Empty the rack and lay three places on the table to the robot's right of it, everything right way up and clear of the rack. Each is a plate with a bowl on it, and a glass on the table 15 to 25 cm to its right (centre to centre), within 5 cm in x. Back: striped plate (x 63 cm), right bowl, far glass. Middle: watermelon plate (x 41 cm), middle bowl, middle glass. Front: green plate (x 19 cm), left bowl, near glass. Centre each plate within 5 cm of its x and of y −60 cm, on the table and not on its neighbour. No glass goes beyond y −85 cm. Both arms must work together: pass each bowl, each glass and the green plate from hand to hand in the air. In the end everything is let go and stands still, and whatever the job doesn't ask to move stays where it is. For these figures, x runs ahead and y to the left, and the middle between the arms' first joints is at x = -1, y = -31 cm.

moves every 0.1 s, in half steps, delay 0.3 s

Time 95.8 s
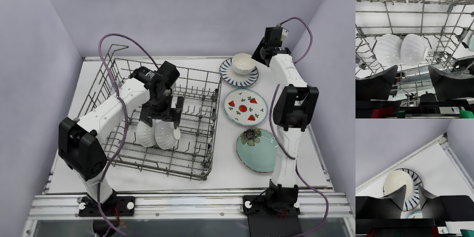C560 R599683444526560575588517456036 L487674346513598514598489485088

L499522497
L499524497
L499528497
L499528497
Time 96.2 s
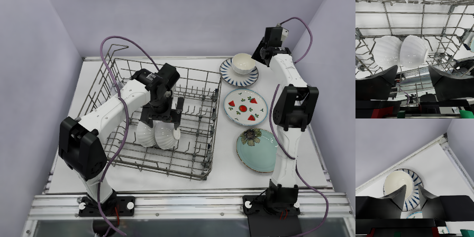C560 R599683444526560576588517456036 L487677347513598514598489485088

L498526499
L498522499
L502518497
L505514496
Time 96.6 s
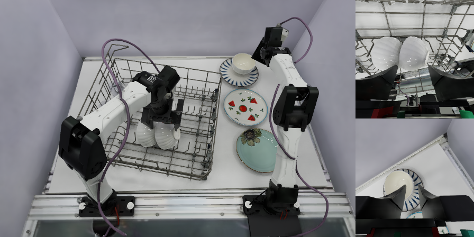C560 R599683444526560576588517456036 L487680347513598514598489485088

L509512493
L512512491
L518512490
L515512490
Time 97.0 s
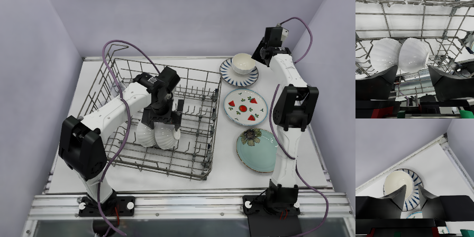C560 R599683444526560576588517456036 L488681347513598515598489485088

L517510491
L519510495
L522510494
L521510496
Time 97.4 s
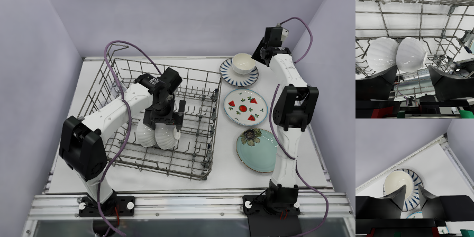C560 R599683444526560576588517456036 L489681346513598515598489486088

L520506498
L519502500
L517498499
L515498498496500507500
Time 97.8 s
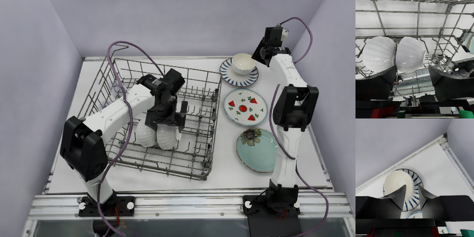C560 R599683444526560576588517456036 L491680345514598515598488485088

L511502493495502509500
L511506493495502509500
L512512488495502509500
L512512488495500509500
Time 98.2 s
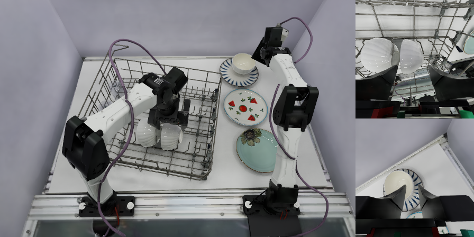C560 R599683444526560576588517456036 L494678346515597516598487486088

L510518492496500507500
L504526493496500507500
L500530496496500507500
L500536496496502507500
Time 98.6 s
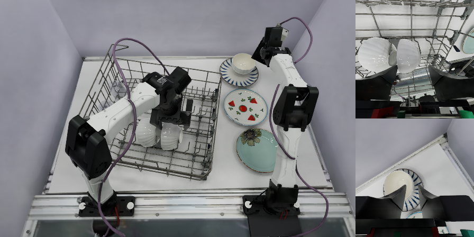C560 R599683444526560576588517456036 L496678345515598516598488485088

L500536496496502507500
L499542495496502507500
L499544495496502507500
L497546493496502507500
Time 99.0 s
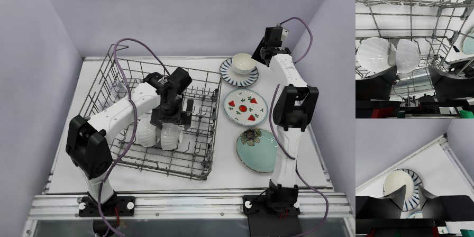C560 R599683444526560576588517456036 L496678345514598516598488486088

L498546496496502507500
L498538496497502505500
L498538496497502505492
L498540496497502505492
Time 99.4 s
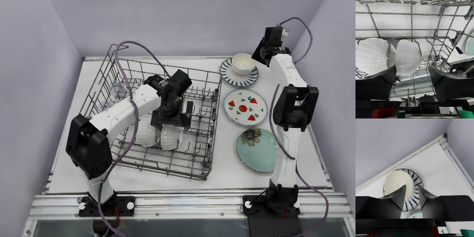C560 R599683444526560576588517456036 L496681345514598515598488486088

L496542495497502505494
L496542495497502505500
L495536497497502505500
L497530498497502505500
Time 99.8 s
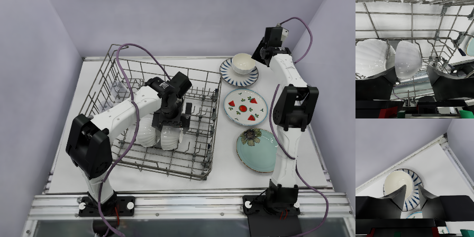C560 R599683444526560576588517456036 L496683345514598515598488486081

L497526498
L495524497497502505500
L494524494496502507500
L494526494496502507500
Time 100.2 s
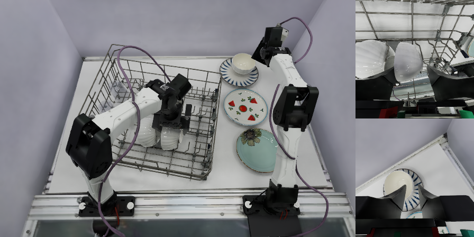C560 R599683444526560576588517456036 L496685345514598516598488486081

L494524494496502507500
L496520495497502505500
L498510499
hold
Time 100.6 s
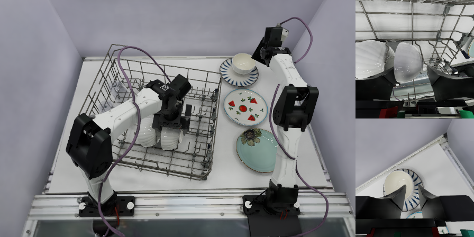C560 R599683444526560576588517456036 L496686345513598515598489486081

hold
hold
hold
L501498498500500500460
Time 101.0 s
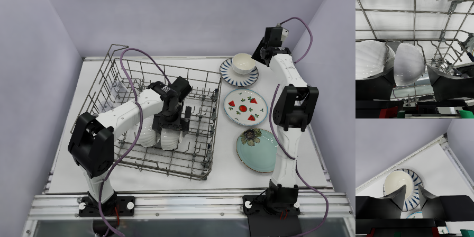C560 R599683444526560576588517456036 L495689345511598514599491486081

L503498499500500500460
L503498499500500500471
L492498498498496503477
L492498498498496503477
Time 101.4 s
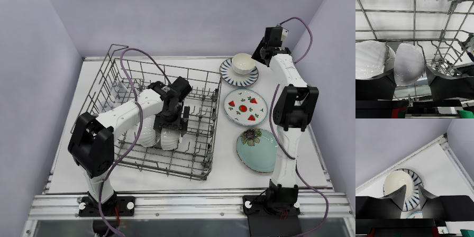C560 R599683444526560576588517456036 L496689345512598514598490485067

L492498498498496503477
L490492497497496498490
L491486499495498492490
L491484499496498491490
L493484496496498484490
L490482497494500478490
L490482497495500474490
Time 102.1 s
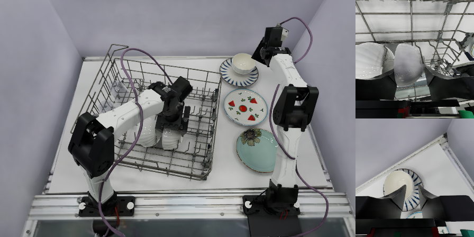C560 R599683444526560576588517456036 L497689345513598514598489484064

L486480496496500472490
L488478497496502472490
L488478497497502470490
L489476498499504471490
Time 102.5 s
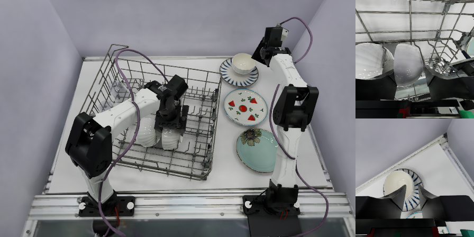C560 R599683444526560576588517456036 L496688345520597511597481486063

L489476496500504469490
L490474497500504469490
L490474497500504469490
L492474498500504469490
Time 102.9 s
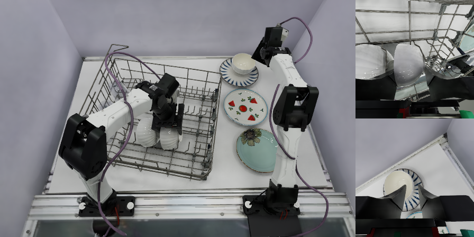C560 R599683444526560576588517456036 L495688345531595508595470488063

L492474498500504469490
L495472497501504468490
L495472497501504468490
L495470497501504468490
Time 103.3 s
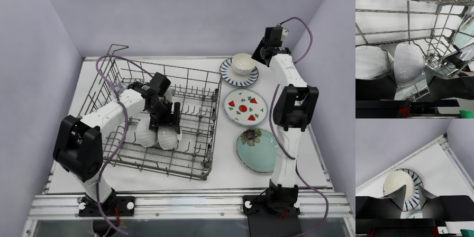C560 R599683444526560576588517456036 L494687346541591506591460489063

L495474497502506466490
L497474498502506466490
L494476499502506466490
L494478499503506467490
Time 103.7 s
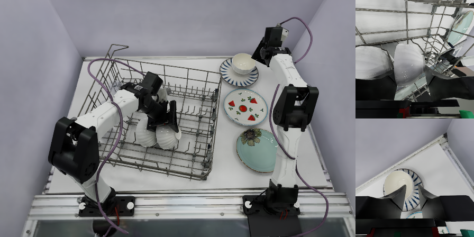C560 R599683444526560576588517456036 L493686346551586505586450491063

L491478499503506467490
L491478499505506468490
L488478500504506470490
L488476500504506470490
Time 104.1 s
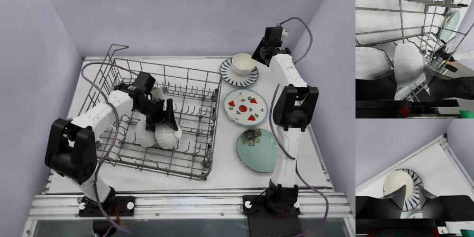C560 R599683444526560576588517456036 L493683346562579502579438493063

L488474500504506470490
L490474501506506471490
L491472499506506471490
L494472499507506472490
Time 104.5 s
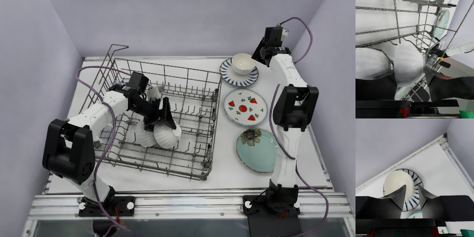C560 R599683444526560576588517456036 L492681346570571501571430495063

L497470498507506476490
L499466497510506480490
L502462497510506483490
L502458497510506483490
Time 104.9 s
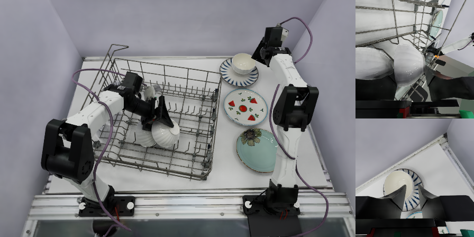C560 R599683444526560576588517456036 L490679346576565500565424497063

L502452497509506482490
L502446497509506482490
L502444497509504482490
L504438498509504482490
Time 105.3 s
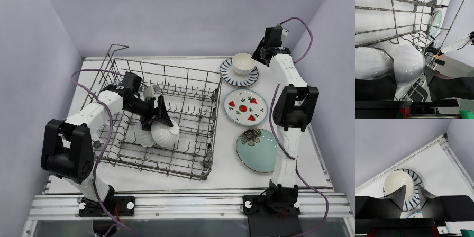C560 R599683444526560576588517456036 L490679346576565500564424497063

L504434498509504482490
L504430498509504482490
L504428498509504482490
L505428496510504480490
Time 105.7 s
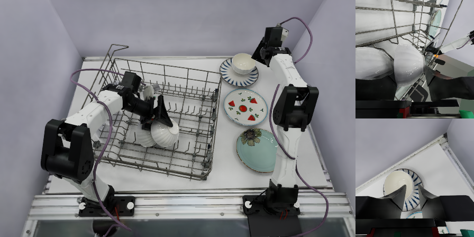C560 R599683444526560576588517456036 L490679346577564500564423497063

L505428496510504480490
L505434496511504481490
L507438497511504481490
L507442497511504481490
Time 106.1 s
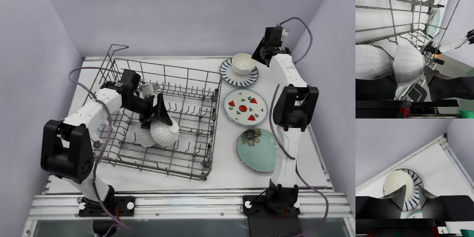C560 R599683444526560576588517456036 L489676346577564499564423498063

L507444497511504481490
L507444497511504481490
L507444497511506481490
L508448498510506483490
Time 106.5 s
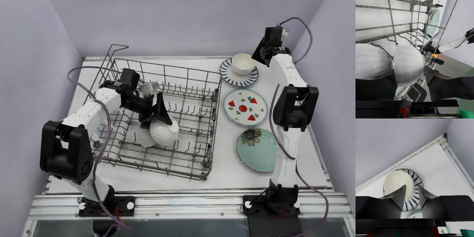C560 R599683444526560576588517456036 L489675346577564499564423498063

L510458499508506484490
L513476498504506486490
L509490496500504488490
L507496500500504493490
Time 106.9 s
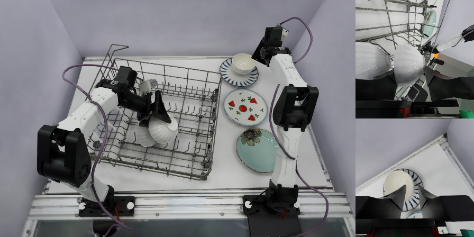C560 R599683444526560576588517456036 L489670346578562502562422495063

L504500500
L502504504
L500506504
L500508504
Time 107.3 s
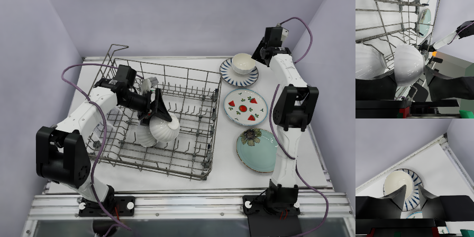C560 R599683444526560576588517456036 L490667346582558500558419493063

L500508504
L501486505502500504490
L504466505
L515458506515506514490
L522462506523512523490
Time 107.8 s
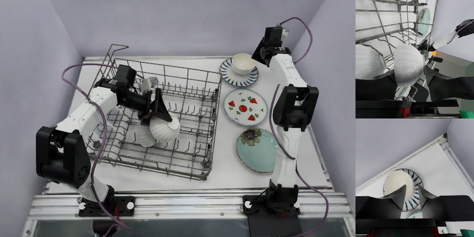C560 R599683444526560576588517456036 L490667346582557500557418492063

L530482501530518532490
L533498499533520538490
L527514505534518541490
L523520512536514545490
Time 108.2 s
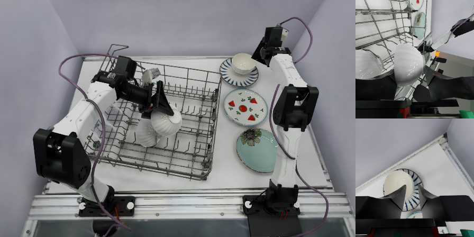C560 R599683444526560576588517456036 L493658348582558503557420482063

L521520515539514544490
L520516517542514543490
L518514520544514543490
L519514523546514544490
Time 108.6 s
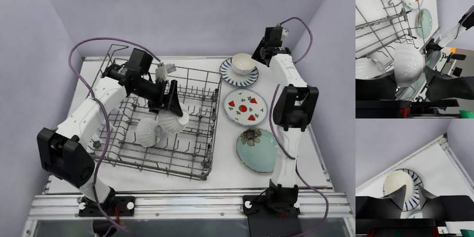C560 R599683444526560576588517456036 L500656348574567505563433461063

L518512525546514544490
L519512527548514545490
L516510528549514543490
L515510530551514544490
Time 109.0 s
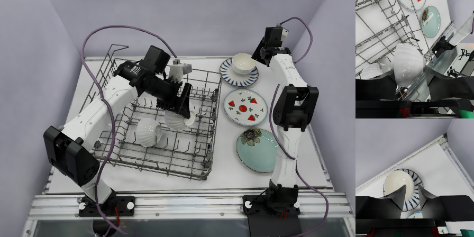C560 R599683444526560576588517456036 L506655348565575511565451442063

L514506532552514542490
L514504534554514542490
L514500534555514540490
L515498537555512540490
